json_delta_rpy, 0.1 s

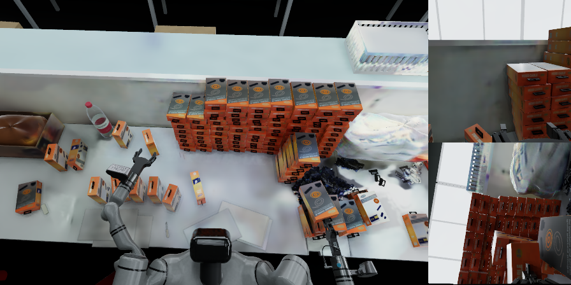R 208 -474 297, 99 4 -10, -9 -17 -98, 2. L 518 324 289, 93 -25 -26, -26 -96 0, 66. Camera -21 -10 1352, 49 1 -87, 2 -100 0

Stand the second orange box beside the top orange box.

{"right": {"position": {"x": 12.0, "y": 24.6, "z": -3.0}, "rotation": {"roll": -3.4, "pitch": 0.7, "yaw": 2.7}, "grip": 0.00}}
